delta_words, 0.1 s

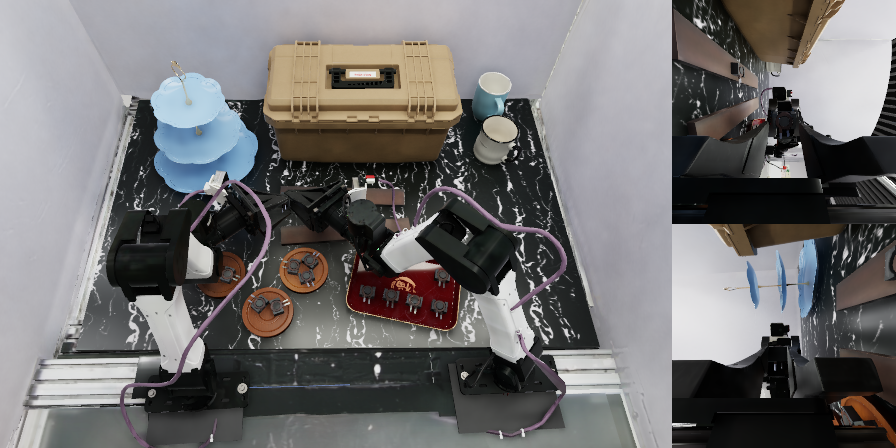R -89 825 530, -70 5 71, 2 100 -5, 30. L -117 824 513, 77 2 64, -1 -100 5, 49. Camera 946, 0 87 49, 100 0 0

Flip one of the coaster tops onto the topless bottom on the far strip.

R right 10 away 5 tipaway 0 close 10 L left 8 up 1 near 5 open 1
